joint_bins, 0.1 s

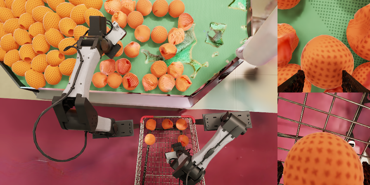R joints 136 197 92 21 4 34, -203 -62 -458, -3 13 -99, 98 21 0, 94. L joints -8 95 74 -47 1 38, 382 221 124, 38 -7 -92, -68 -70 -22, 46. Camera 15 30 896, 17 11 -98, -7 -99 -12

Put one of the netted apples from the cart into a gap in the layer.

128 128 128 128 128 129 255 128 127 128 128 128 128 121
